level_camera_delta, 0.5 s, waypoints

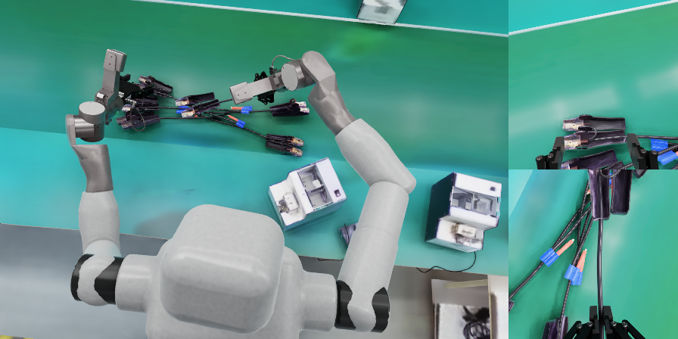R 19 1087 586, -41 88 26, -29 -39 87, 6. L -324 1097 622, 27 60 76, 94 1 -35, 70. Camera 1217, 1 95 31, 100 -1 0

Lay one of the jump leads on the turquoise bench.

R397528341478513505494
